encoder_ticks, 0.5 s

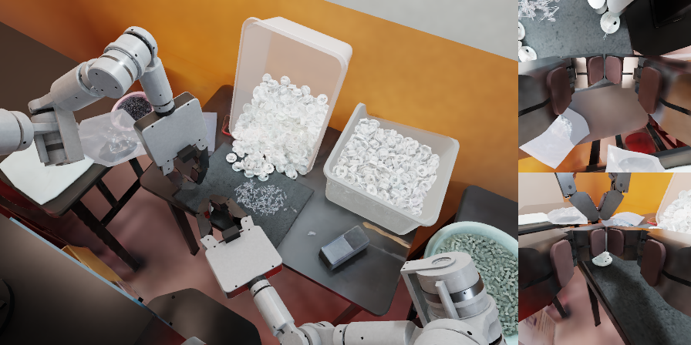R joints -34 79 -47 -87 114 -56 -42, 407 96 53, 51 84 -19, 85 -53 -7, 13. L joints -134 -88 145 -108 -50 120 29, 430 160 63, -3 -12 -99, -94 34 -1, 13. Camera 75 -252 932, 47 26 -85, 49 -87 0
1656,2952,1518,1054,3342,1408,1574,13,519,1042,3695,820,1476,3412,2383,13

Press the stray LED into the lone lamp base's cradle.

1649,2953,1512,1081,3324,1412,1602,12,520,1041,3693,820,1477,3414,2384,12
